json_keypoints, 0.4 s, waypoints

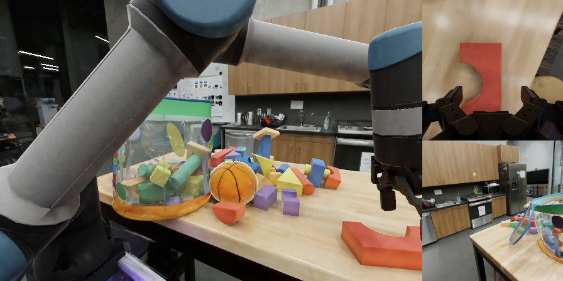R 615 184 80, 16 5 -98, 28 -96 0, 85. Camera 455 -234 284, -42 89 -19, 90 43 -2
{"arm": {"points": [594.9, 178.1, 197.8, 600.0, 234.8, 79.9, 629.3, 134.1, 79.4]}}

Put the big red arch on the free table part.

{"arm": {"points": [596.4, 176.3, 140.4, 601.6, 232.8, 22.3, 630.7, 132.0, 22.0]}}
